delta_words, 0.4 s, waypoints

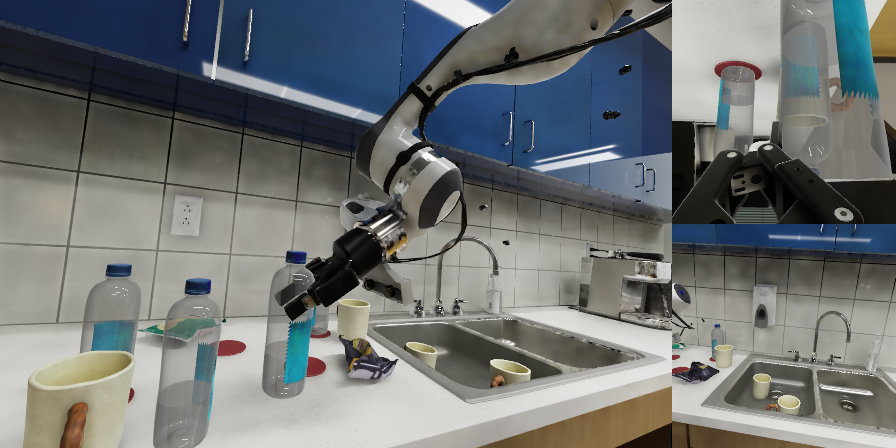R -68 101 411, -74 59 -31, 41 3 -91, 67. Camera 271, -1 -6 100, 100 -8 0

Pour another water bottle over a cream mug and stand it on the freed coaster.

R right 6 up 4 near 4 tipnear 1 tipright 1 close 40
